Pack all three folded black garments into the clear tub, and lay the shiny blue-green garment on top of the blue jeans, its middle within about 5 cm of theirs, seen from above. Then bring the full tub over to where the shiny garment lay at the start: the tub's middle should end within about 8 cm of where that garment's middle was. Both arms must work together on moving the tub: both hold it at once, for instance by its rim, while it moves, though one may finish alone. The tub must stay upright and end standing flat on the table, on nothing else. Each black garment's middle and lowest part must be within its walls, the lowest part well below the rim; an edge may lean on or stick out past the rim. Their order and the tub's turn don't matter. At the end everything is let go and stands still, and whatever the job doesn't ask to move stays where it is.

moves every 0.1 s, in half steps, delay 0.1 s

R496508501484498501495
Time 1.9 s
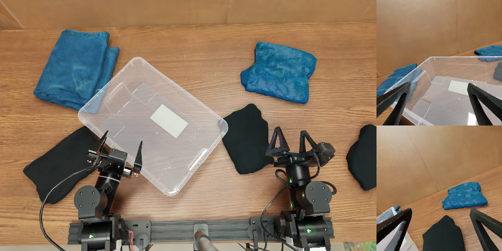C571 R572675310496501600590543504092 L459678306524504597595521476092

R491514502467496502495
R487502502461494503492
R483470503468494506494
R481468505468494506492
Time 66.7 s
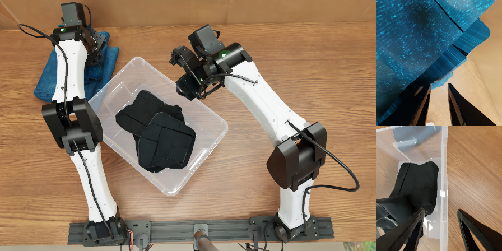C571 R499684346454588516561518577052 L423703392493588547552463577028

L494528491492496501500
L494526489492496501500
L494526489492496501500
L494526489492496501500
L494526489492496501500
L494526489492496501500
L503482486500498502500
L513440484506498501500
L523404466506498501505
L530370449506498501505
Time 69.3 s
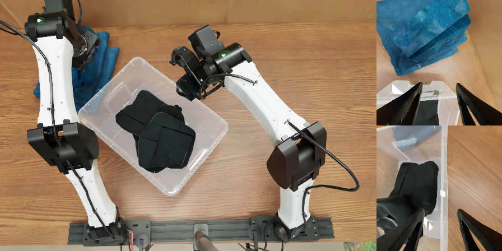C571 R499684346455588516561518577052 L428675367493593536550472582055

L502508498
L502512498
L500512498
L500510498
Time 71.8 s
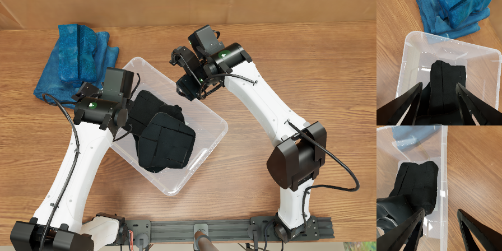C571 R499684346455588516561518577052 L451680321470586540553480582055

L510512425504492521500
L510512425506492521500
L512512425506494521500
L511510429508494522500
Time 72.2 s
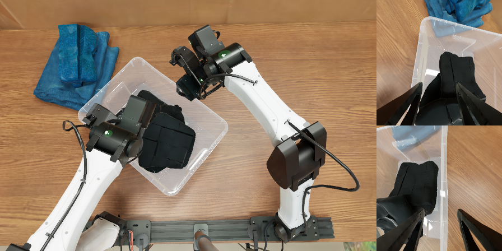C571 R499684346455588516561518577052 L456681308465583543556482581055

L510508437510494520500
L506506446511494518500
L502504458512494514500
L496502477510492512500
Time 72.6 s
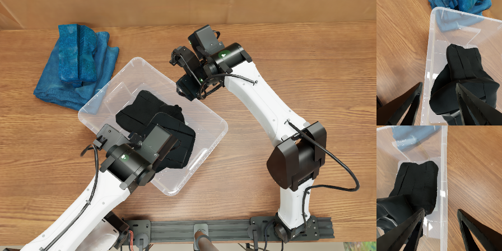C571 R499684346455588516561518577052 L460683298461580546560484579055

L495502483508494512500
L495504483506496511500
L495504481506500513500
L495502483506500511500
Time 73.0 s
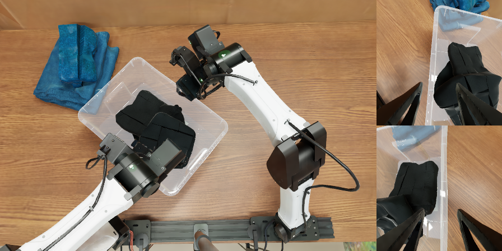C571 R499684346455588516561518577052 L462683293460578548560483578055

L494502487506498511500
L494502489504498511500
L494502489504500511500
L496502487504500513500
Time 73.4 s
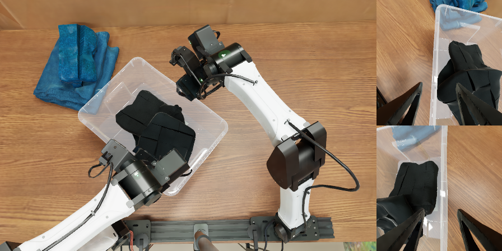C571 R499684346455588516561518577052 L463683290460576550561482577055

L493502493504500511500
L492502501504498511500
L489502502502498511500
L491500502502498511500
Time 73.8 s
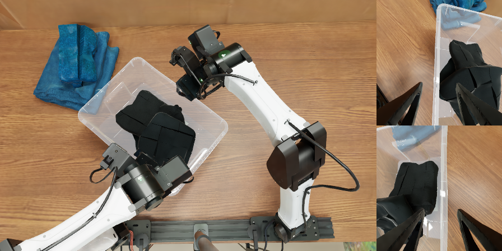C571 R499684346455588516561518577052 L463684289459576551562481577055

L489500502500500510500
L489500502500500510500
L491502502500500510500
L493502503499500508500
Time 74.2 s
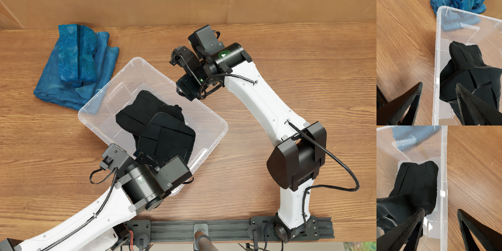C571 R499684346455588516561518577052 L463683289458575552562482577055

L496502501
hold
hold
hold
